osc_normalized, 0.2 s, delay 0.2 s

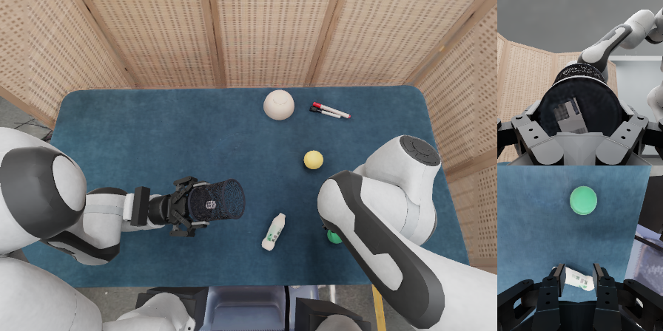R 314 -169 170, -20 19 -96, -97 -16 17, 32. L 298 137 267, 12 -86 50, -99 -13 0, 81. Camera 181 18 880, 34 5 -94, 11 -99 -1

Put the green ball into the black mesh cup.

[-0.013, -0.054, -0.066, -0.037, 0.000, 0.003, 0.24, 0.000, 0.000, 0.000, 0.000, 0.000, 0.000, 0.04]
